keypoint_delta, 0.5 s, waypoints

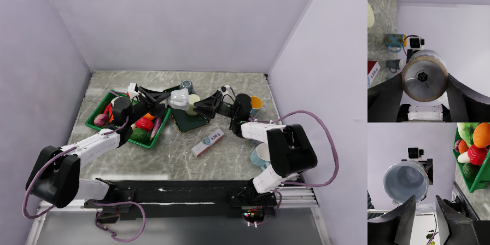R 70 630 463, -91 2 41, 1 100 -3, 35. L -56 591 465, 70 2 71, 1 -100 2, 68. Camera 863, 2 86 51, 100 -2 0

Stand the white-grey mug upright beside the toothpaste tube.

R444502503500496502500505502 L500500500500543499500459501
